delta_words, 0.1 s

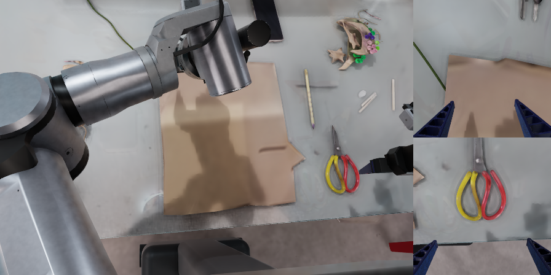R 530 557 83, 0 100 0, 100 0 5, 102. L 78 602 338, -4 89 46, 99 -4 16, 72. Camera 700, 19 95 24, 98 -20 0

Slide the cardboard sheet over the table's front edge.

R tipaway 0 open 1 L right 46 up 1 away 48 tipaway 4 cw 6 tipleft 1 open 5
